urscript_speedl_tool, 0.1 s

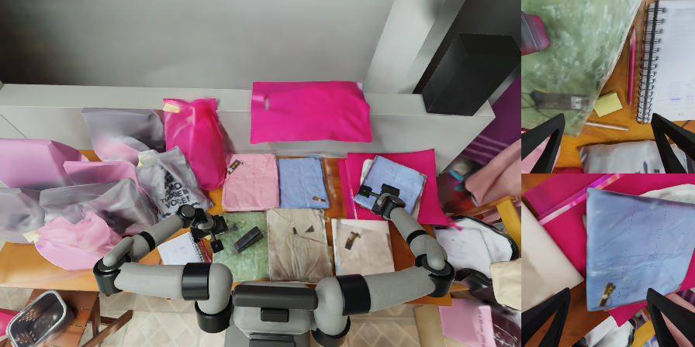R 500 1094 534, 20 90 38, 42 -43 80, 78. L -212 1139 408, -6 100 -4, -90 -7 -43, 89. Camera 1246, -1 85 53, 100 1 0

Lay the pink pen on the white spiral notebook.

speedl(in_tool([0.000, 0.000, 0.000, 0.00, 0.00, 0.00]), a=5) # right
rq_move(27) # right
speedl(in_tool([0.044, 0.069, 0.043, -0.16, 0.00, -0.06]), a=5) # left
rq_move(2) # left
